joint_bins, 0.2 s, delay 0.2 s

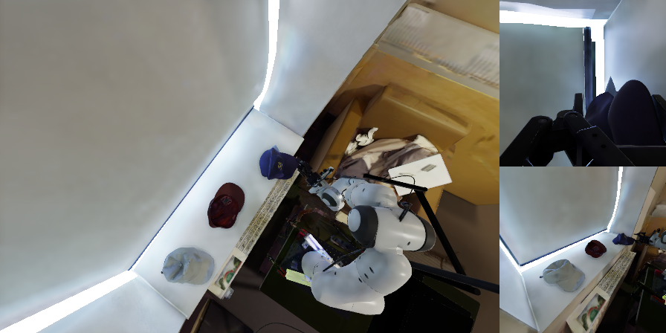R joints -68 37 -1 -137 130 98 95, 380 -451 75, 94 -34 -7, -6 3 -100, 61. Camera 465 -61 1112, 13 -20 -97, -84 -54 0

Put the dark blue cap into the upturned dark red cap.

128 128 128 128 128 128 128 49
